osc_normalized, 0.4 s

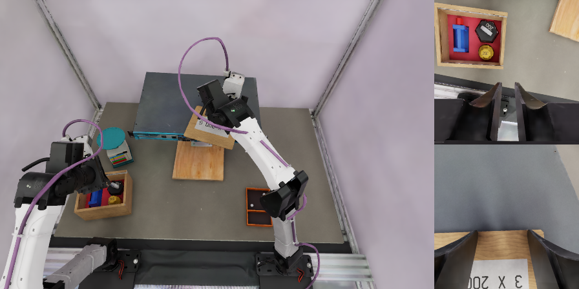R 443 -85 330, 83 -21 -52, -29 -95 -8, 70. L 184 295 272, 59 2 -81, 27 -95 17, 19. Camera -140 -46 964, 57 -1 -82, 2 -100 3

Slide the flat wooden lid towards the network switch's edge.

[0.051, -0.020, 0.042, 0.008, -0.053, -0.032, -0.59, 0.000, 0.000, 0.000, 0.000, 0.000, 0.000, 0.59]
